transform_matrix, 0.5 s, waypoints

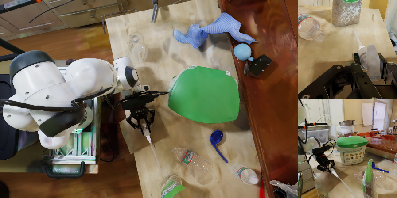R 343 -69 60, 32 -90 -29, -94 -34 1, 29. Camera 355 -10 1139, 0 8 -100, 100 1 0
matrix: 0.112 -0.940 0.321 0.343 -0.269 -0.340 -0.901 -0.069 0.957 0.014 -0.291 0.060; gripper: 0.029

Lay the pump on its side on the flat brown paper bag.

matrix: 0.099 -0.947 0.306 0.338 -0.279 -0.321 -0.905 -0.074 0.955 0.005 -0.296 0.041; gripper: 0.070
